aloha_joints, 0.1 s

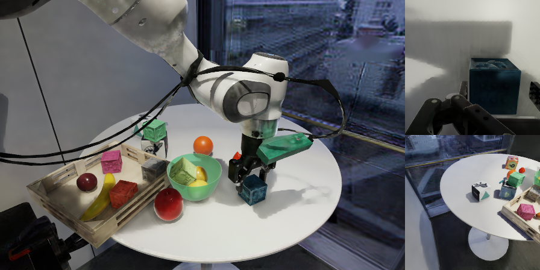R joints -21 40 4 -96 -4 134 -90, 647 -197 45, -2 -1 -100, -97 25 2, 76. Camera 185 -485 494, 61 63 -48, 72 -69 0
[-0.362, 0.697, 0.074, -1.669, -0.064, 2.344, -1.576, 0.86]

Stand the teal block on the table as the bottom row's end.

[-0.367, 0.713, 0.078, -1.661, -0.060, 2.370, -1.591, 0.86]
